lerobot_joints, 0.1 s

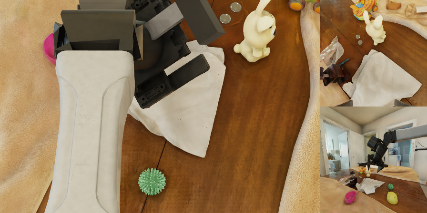R joints 24 123 116 -51 27 59, 498 172 136, 62 -22 -76, -59 -76 -26, 74. Camera 143 4 766, 42 18 -89, 40 -92 0
{"j1.pos": 23.6, "j2.pos": 123.4, "j3.pos": 116.4, "j4.pos": -50.9, "j5.pos": 26.7, "j6.pos": 58.7, "grip.pos": 100}

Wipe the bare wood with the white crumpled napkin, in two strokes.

{"j1.pos": 23.8, "j2.pos": 123.6, "j3.pos": 116.3, "j4.pos": -51.0, "j5.pos": 26.6, "j6.pos": 58.7, "grip.pos": 100}
